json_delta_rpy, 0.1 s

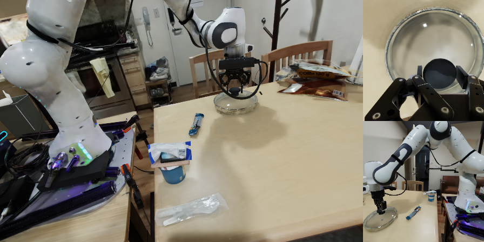R 639 180 72, 0 0 -100, -91 41 0, 60. Camera 316 -581 475, 5 84 -54, 97 -17 -17

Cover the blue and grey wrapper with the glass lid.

{"arm": {"grip": 0.64}}
